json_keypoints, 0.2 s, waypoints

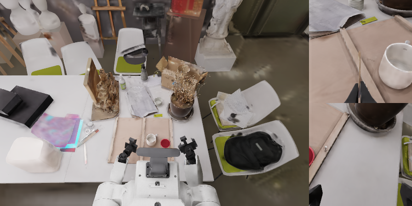R 453 -231 234, 80 3 -60, 31 -88 37, 89. L 485 180 146, 85 -36 -40, -39 -92 -1, 3. Camera -91 14 1552, 57 1 -82, 3 -100 1
{"right": {"points": [357.4, -234.4, 305.9, 436.1, -182.6, 213.6, 470.3, -278.5, 253.8]}, "left": {"points": [383.2, 222.2, 193.9, 480.1, 169.0, 146.0, 489.0, 190.1, 146.2]}}

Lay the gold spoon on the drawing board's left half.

{"right": {"points": [358.2, -236.4, 306.9, 436.9, -184.6, 214.6, 471.1, -280.5, 254.8]}, "left": {"points": [384.9, 243.3, 176.5, 485.6, 190.8, 136.4, 493.5, 209.8, 136.5]}}
